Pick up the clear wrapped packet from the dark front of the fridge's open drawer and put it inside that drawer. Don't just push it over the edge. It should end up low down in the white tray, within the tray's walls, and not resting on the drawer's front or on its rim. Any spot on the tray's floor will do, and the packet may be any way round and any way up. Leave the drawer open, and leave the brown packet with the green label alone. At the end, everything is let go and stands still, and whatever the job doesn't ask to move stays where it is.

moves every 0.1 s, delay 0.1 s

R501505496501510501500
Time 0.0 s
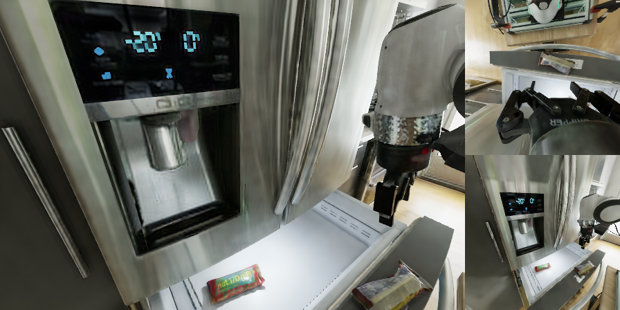C525 R584575333520598499424515437087e659482256

R502511493502520502500
R503519487504536503500
R504526484505546505500
R506529482506553506500
R508530481507556506500
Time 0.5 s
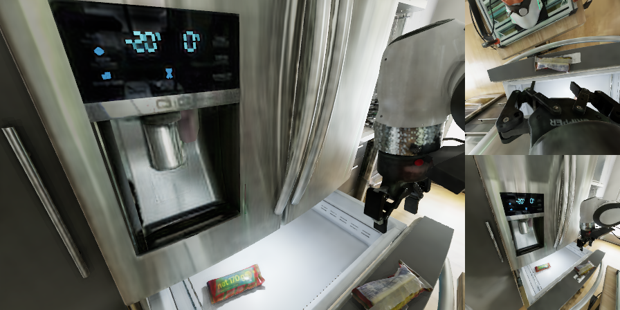C525 R584582329516599494405514473087e659482254

R509529482508557506500
R509529482509558506500
R509530484509558506500
R510530486509558506500
R510531489509558505500
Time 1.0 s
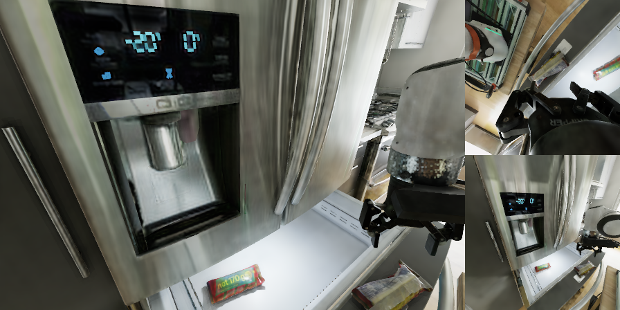C525 R585594321506600494410508544087e659485246

R509532491509559505500
R508529495508552505500
R508525499507546504500
R507515502505530503500
R505507503504518502500
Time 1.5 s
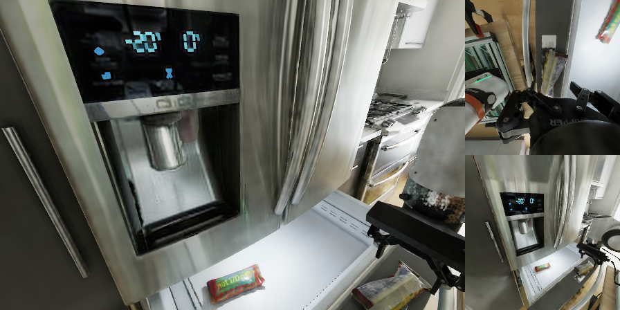C525 R586605318500600500451500587087e659488239

R503501504503509502500
R502499503502506502500
R502499503502504502500
R502499503501503501500
R502500502
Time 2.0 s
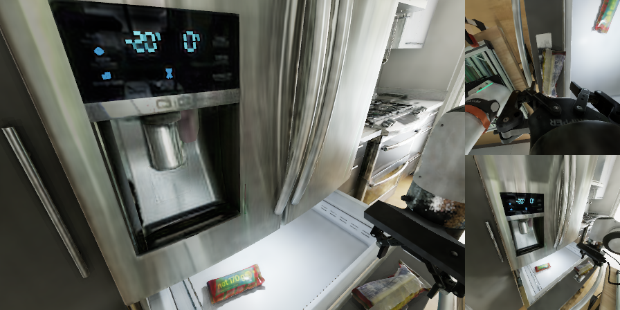C525 R586605319499600502458498591087e658489237

hold
hold
hold
hold
hold
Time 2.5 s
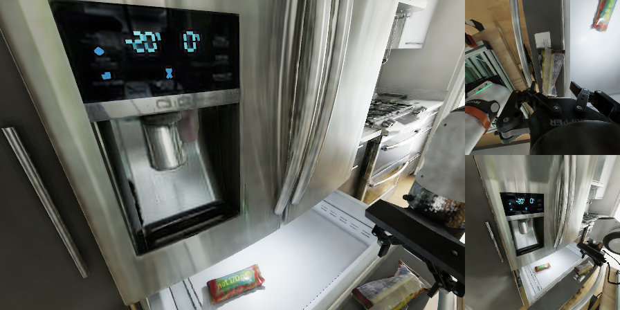C525 R587605319498600502459497591087e658489236

hold
R499505500
R499511500
R499525500
R498538500499501500500
R498542500
R497542499
R496534499
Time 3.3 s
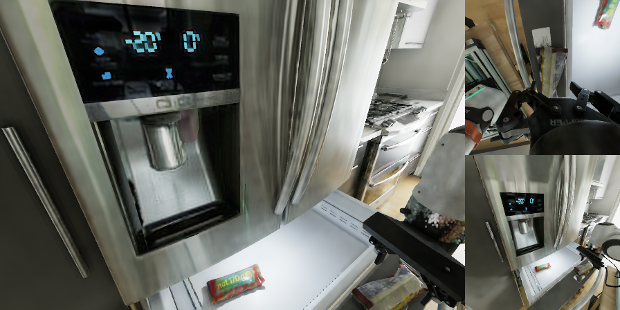C525 R587615320498600505460495591087e654486241

R495527499
R495518498
R496511498
R496505498
R496502499
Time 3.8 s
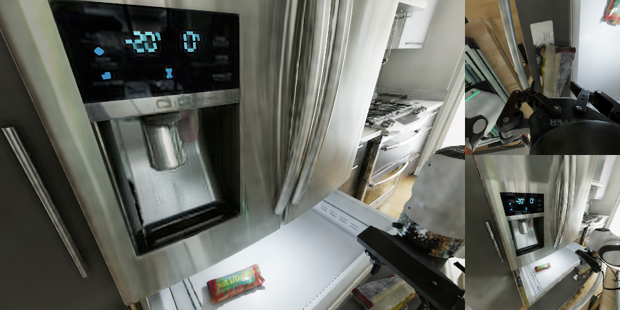C525 R587622320498600503460496592087e648483249

R496501499
R496501499
R496501499
R496501500
R496501500
R498501500
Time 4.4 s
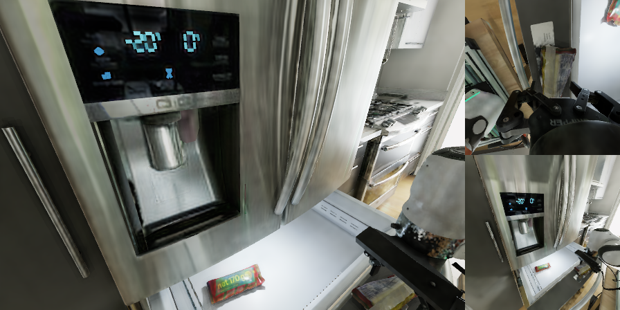C525 R586622319498600502460497591087e648483250

hold
hold
hold
hold
hold
R501499501501500500460
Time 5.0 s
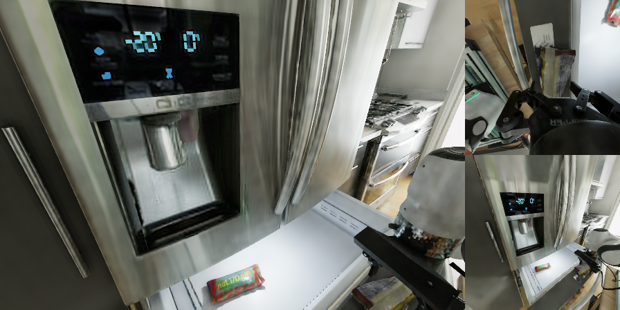C525 R586622319498600502460498592087e647482251

R501499501501500500460
R501499500501500500460
R501499500501500500460
R501499500501500500460
R501499500500500500460
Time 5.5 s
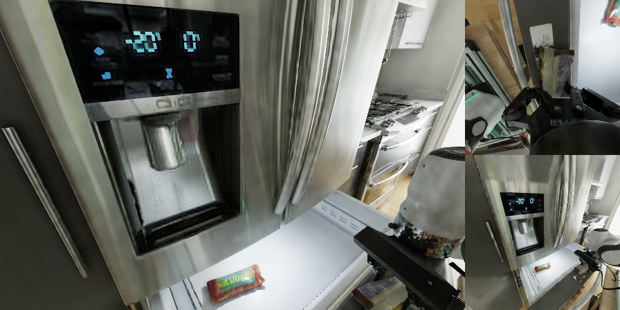C525 R585622320498600502460497592048e647482251

R502500499500500499460
R502501499500500499460
R502494498500500499460
R502487498
R503470508
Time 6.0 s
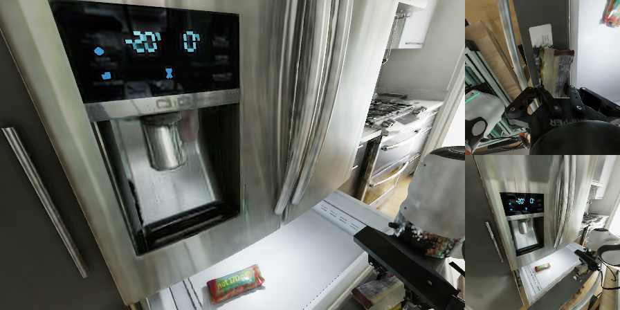C525 R586622320498600503460497592048e648483249

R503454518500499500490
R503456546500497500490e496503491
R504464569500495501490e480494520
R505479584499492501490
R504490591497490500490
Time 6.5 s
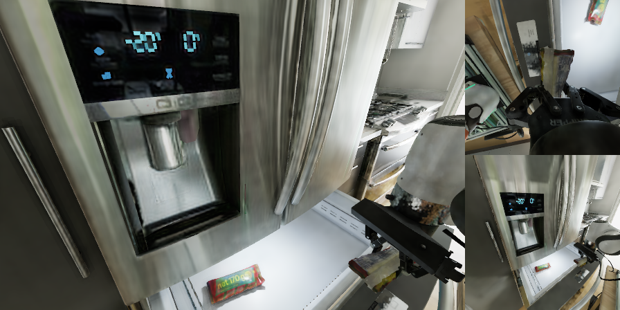C525 R588609336498600508458492591047e647484250

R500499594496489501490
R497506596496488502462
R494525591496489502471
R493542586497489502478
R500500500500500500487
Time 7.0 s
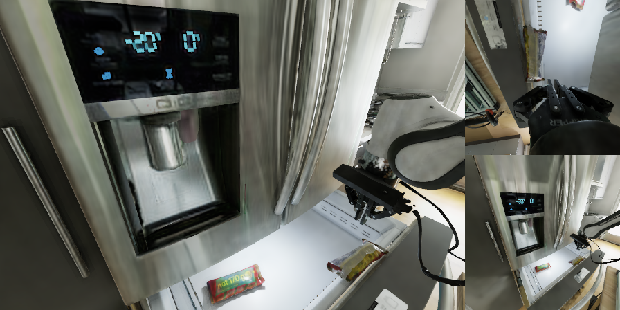C525 R590609368498600509449492586003e639480271

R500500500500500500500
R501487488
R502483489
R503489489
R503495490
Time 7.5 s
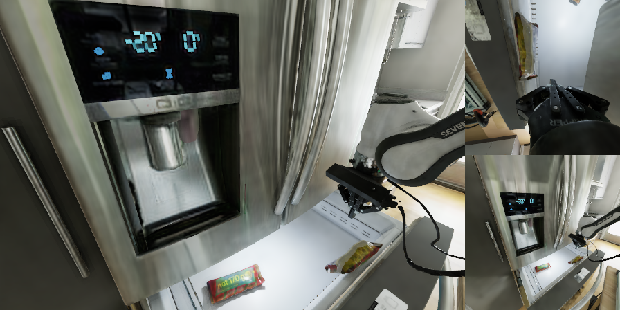C525 R590610370498599510449491585000e638480279

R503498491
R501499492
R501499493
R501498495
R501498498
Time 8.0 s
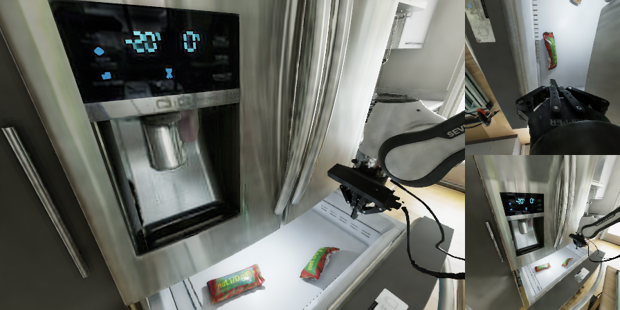C525 R590609368498600509449492586000e638480276

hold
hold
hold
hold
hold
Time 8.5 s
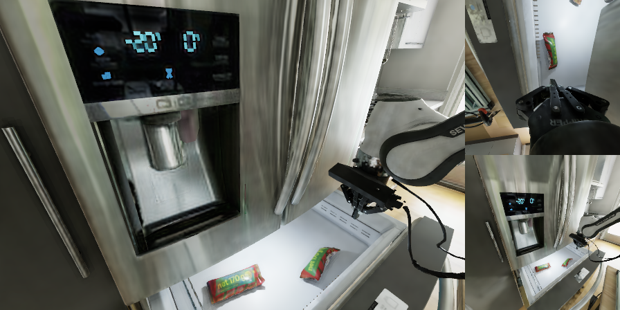C525 R590609368499600509450492586000e638480276

hold
hold
R497507500499498501540
R494513501498497502540
R485529501495493505540
R477543504493490508540
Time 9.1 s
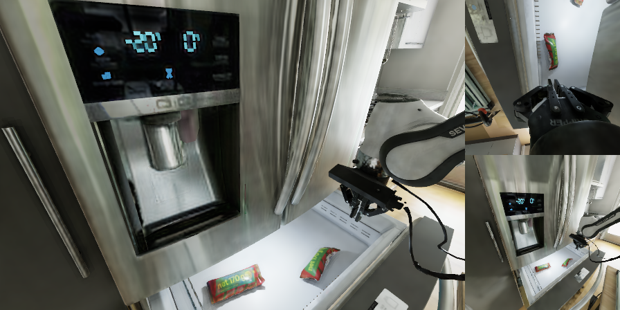C525 R590611367498600507448493585021e638480279

R471555507491488510540
R468563509490488511540
R467565511490488512538
R467565512490488512529
R472554512493490510521
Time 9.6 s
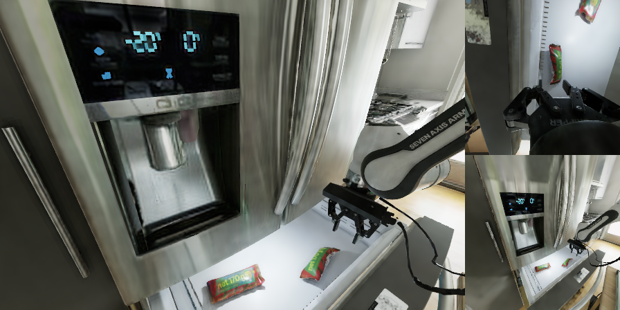C525 R582630364487599492436498576064e635484297

R478543513495493508512
R484526513498496506500
R489514513500498505500
R492506512501499504500
R493502511502500503500
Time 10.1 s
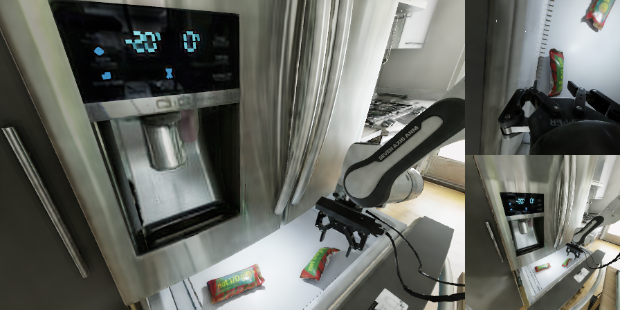C525 R578640365483597486431499572077e634490311

R494501510502500502500
R494502509
R495502507
R497503505
R498503503
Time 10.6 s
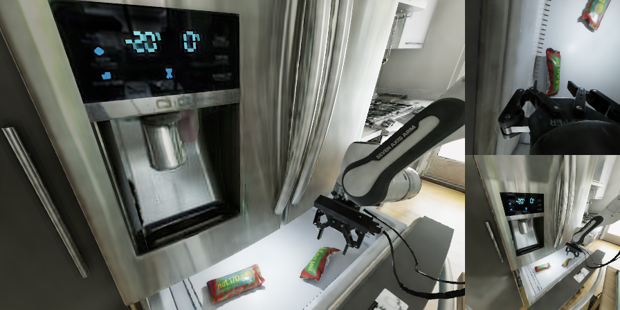C525 R576640367481597487431496572077e634490313

R500502501
hold
hold
hold
hold
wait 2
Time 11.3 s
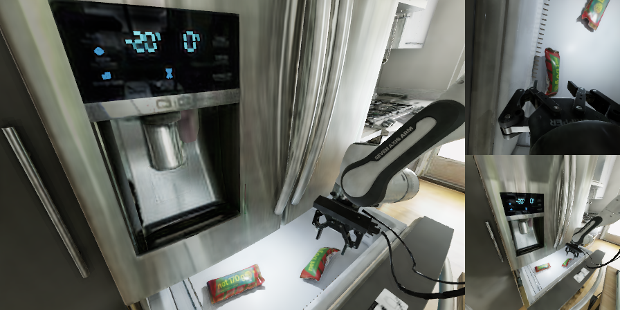C525 R576641368481597487431496572077e634491314

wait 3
R499505500
R497511501
R492526502499501500500
R487541503
R485549502
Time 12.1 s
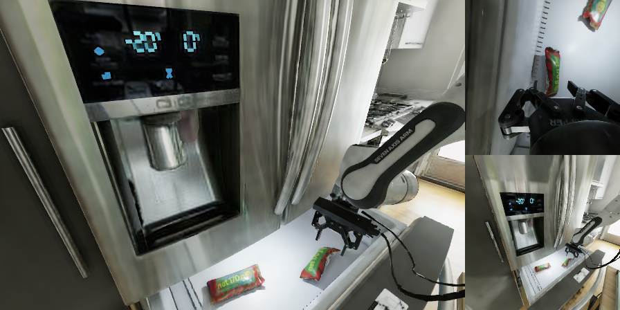C525 R576644368481597487430495571077e633493317

R484551502497501500500
R486544501
R489535502
R492523503
R495513503
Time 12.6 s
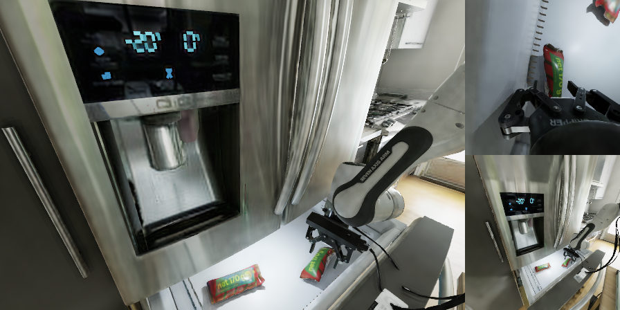C525 R572658367480597485429496571077e630501327

R497507503
R498504502
R498504501
R499504500
R499504500
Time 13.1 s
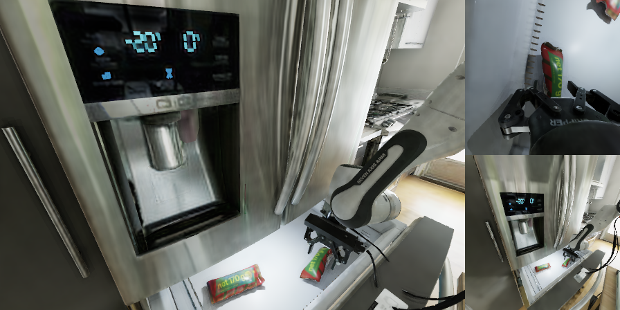C525 R571659368480597485430497571077e629503329

R499503500
R499502500
hold
hold
hold
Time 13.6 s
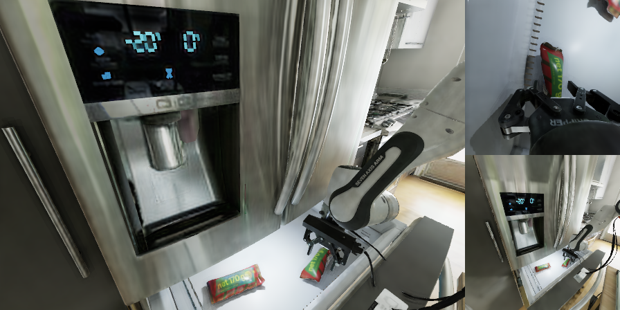C525 R571660368481597485430497572077e628503329

hold
R500500500500500500460
R500500500500500500460
R500500500500500500460
R500500500500500500460
R500500500500500500460
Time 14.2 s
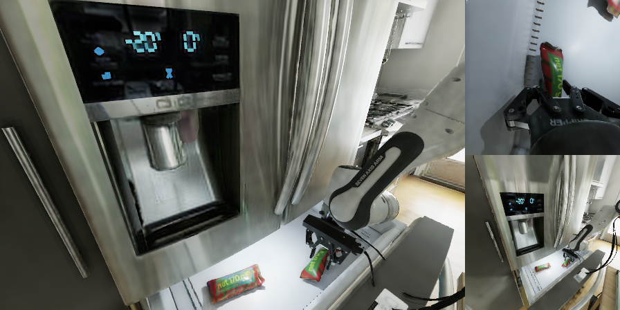C525 R571660368481597485430497572046e628503329

R501500500500500500460
R501500499500500500460
R501500499500500500460
R501494500500500500460
R502487500
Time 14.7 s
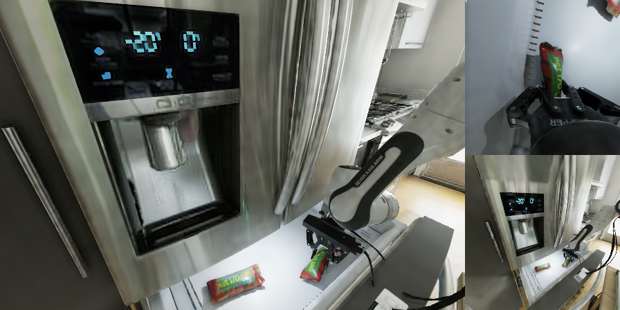C525 R571660368481597485430497572044e629503328

R507471504500502500490
R512455507500504500490
R526455516499508500490
R539460521499511501490
R542484520498510501490
R539506516497508501490
